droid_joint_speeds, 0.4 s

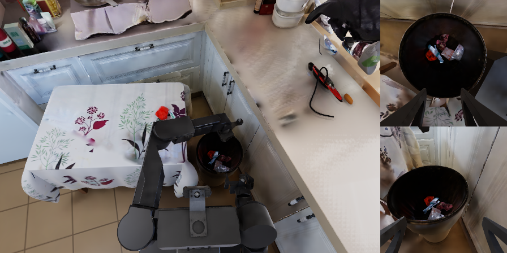R joints 31 6 -5 -134 -8 1 33, 286 -231 -77, 94 2 -34, 3 -100 1, 99. L joints 94 11 -108 60 103 -1 -66, 478 -177 -1, 5 -16 -99, -94 -35 1, 44. Camera -103 35 1054, 52 -2 -85, -3 -100 1

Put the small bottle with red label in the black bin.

[0.00, 0.00, 0.00, 0.00, 0.00, 0.00, 0.00, 0.01, 0.05, -0.07, 0.00, 0.09, 0.00, -0.06, -0.02, 0.54]
